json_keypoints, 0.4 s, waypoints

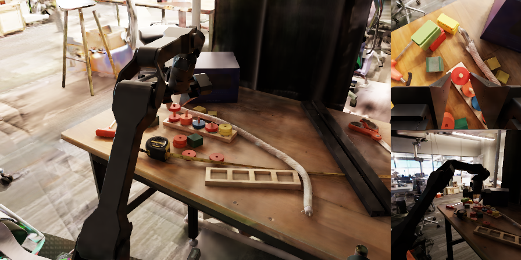R 513 151 63, 29 37 -88, 79 -61 0, 33. Camera -299 -334 519, 77 40 -50, 46 -89 0
{"arm": {"points": [478.3, 106.9, 169.2, 492.5, 167.4, 63.2, 534.2, 135.0, 63.5]}}

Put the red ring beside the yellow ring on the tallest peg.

{"arm": {"points": [480.6, 105.3, 163.2, 494.6, 164.4, 57.3, 532.1, 138.0, 57.4]}}
